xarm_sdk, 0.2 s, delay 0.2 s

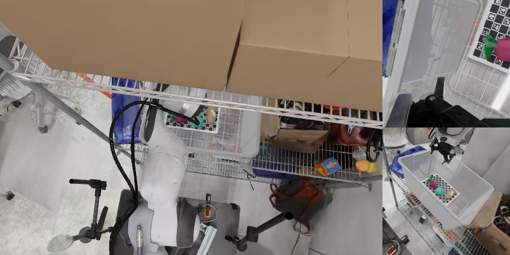R 737 109 281, 4 36 -93, 35 -88 -32, 87. Camera 324 -40 1328, 28 5 -96, 17 -99 0
arm.set_servo_cartesian([737.2, 108.6, 280.6, -161.0, -9.2, 18.7])
arm.set_gripper_position(842)

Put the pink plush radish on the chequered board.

finish()
